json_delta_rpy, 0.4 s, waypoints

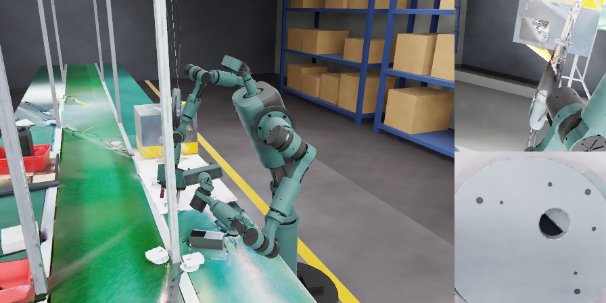R 564 -65 41, 17 17 -97, 70 -72 0, 85. L 428 16 214, 0 -99 -15, 98 3 -18, 86. Base. Head 6 63. Camera 557 1583 860, -14 -93 -34, -99 15 0

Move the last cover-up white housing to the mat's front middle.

{"right": {"position": {"x": 3.9, "y": -2.6, "z": 47.0}, "rotation": {"roll": 0.0, "pitch": -0.4, "yaw": -0.3}, "grip": 1.00}, "left": {"rotation": {"roll": 0.1, "pitch": 0.1, "yaw": 0.1}}}
